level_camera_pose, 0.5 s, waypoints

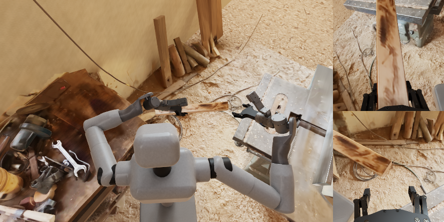R 386 931 542, -39 63 67, 81 -11 57, 72. L 93 1006 593, 76 62 22, 6 27 -96, 50. Camera 1183, -2 87 50, 100 2 0
R596733386461563567581489557072 L523752398576562522506527404050

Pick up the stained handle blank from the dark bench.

L524753398574563523504530405009
